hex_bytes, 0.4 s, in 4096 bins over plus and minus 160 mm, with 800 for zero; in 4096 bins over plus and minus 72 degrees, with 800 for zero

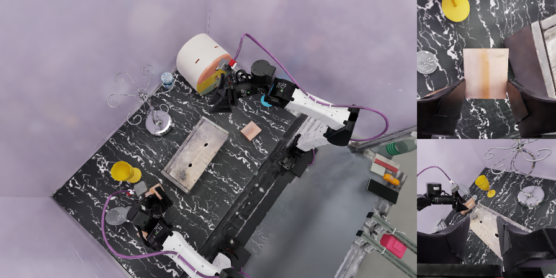R 19 677 323, -97 15 -18, -8 50 86, 49. L -205 917 3, -28 76 59, 84 -10 53, 72. Camera 1056, 1 96 28, 100 -1 0

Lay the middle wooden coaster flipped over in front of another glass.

8027FF7FF7FD8025E87446F47CAA1E8E57CF751A71
